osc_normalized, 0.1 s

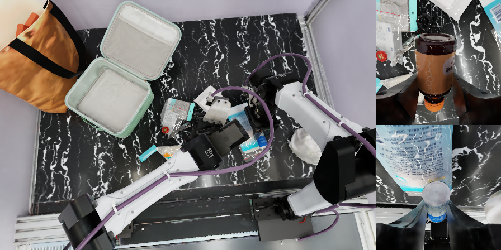R 252 -259 56, -20 -3 -98, 17 -99 0, 28. L 264 -56 116, 58 -8 -81, -27 -96 -10, 45. Camera 146 3 768, 22 -2 -97, -9 -100 0

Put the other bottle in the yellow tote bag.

[-0.016, 0.056, 0.001, 0.003, -0.001, -0.019, 1.00, 0.018, 0.053, 0.047, -0.007, -0.047, 0.020, 1.00]
